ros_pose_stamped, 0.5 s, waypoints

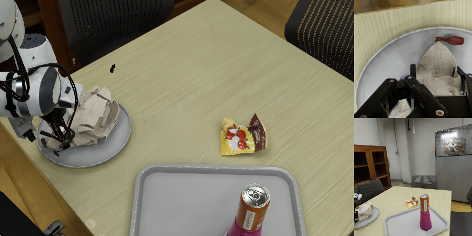R 402 305 30, 0 0 -100, 25 97 0, 51. Camera 53 -414 977, 49 42 -76, 65 -76 0
pose: {position: {x: 0.4021, y: 0.3045, z: 0.0303}, orientation: {x: 0.125, y: 0.992, z: -0.002, w: 0.000}}
gripper: {position: 0.0511}

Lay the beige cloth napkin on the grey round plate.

pose: {position: {x: 0.4022, y: 0.3043, z: 0.0297}, orientation: {x: 0.126, y: 0.992, z: -0.001, w: 0.001}}
gripper: {position: 0.0861}
